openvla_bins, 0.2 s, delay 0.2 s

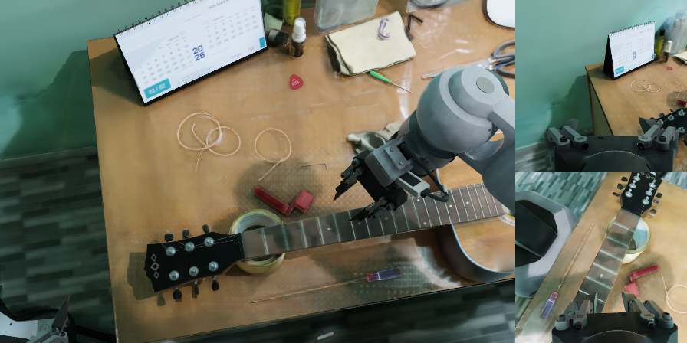R 134 55 997, -35 42 84, -59 -79 15, 37. L -293 161 857, 11 -59 80, 99 13 -5, 90. Camera 1092, 0 -32 -95

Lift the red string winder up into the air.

118 121 153 121 123 102 107 128 128 128 128 128 128 255
